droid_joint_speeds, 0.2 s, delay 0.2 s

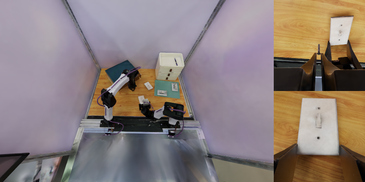R joints 73 99 23 43 53 27, 214 -37 28, 91 26 -33, 28 -96 1, 70. L joints -34 113 114 -81 -2 -46, 308 74 180, 16 -6 -99, 21 -97 10, 5. Camera -158 25 954, 50 1 -86, 2 -100 0

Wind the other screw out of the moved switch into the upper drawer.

[0.00, 0.00, 0.00, 0.00, 0.00, 0.00, 0.34, 0.32, 0.10, 0.42, -0.19, 0.20, 1.01, 1.00]
